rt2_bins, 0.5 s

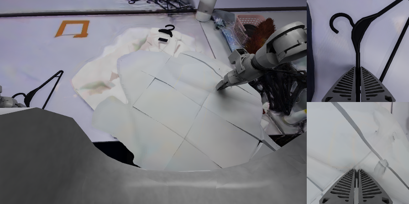R 285 -318 125, 27 5 -96, 21 -98 1, 7. L 177 731 38, 16 14 -98, 45 -89 -5, 11. Base. Head 0 60. Camera -111 26 653, 51 1 -86, 0 -100 -1

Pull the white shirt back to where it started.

0 128 128 126 128 128 128 239 128 128 128 128 128 128 255 128 128 128 128 128
